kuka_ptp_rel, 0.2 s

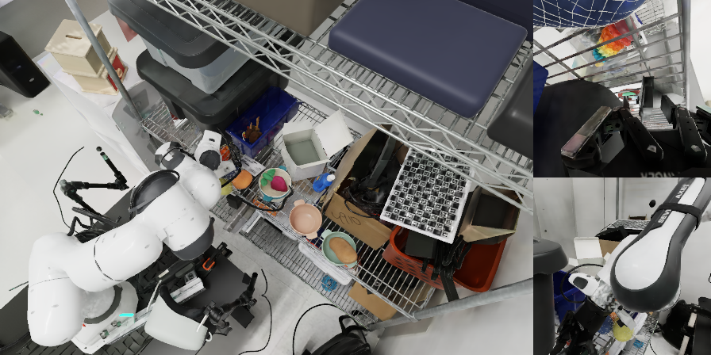R joints -32 63 44 -120 -9 185 -76, 594 242 36, 26 58 -77, -94 33 -7, 49. Camera 238 -465 1251, 32 31 -89, 67 -74 -2

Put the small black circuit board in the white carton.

PTP_REL {A1 0.40, A2 -0.31, A3 -0.26, A4 0.02, A5 0.20, A6 -0.02, A7 0.22}
GRIP(8.3)
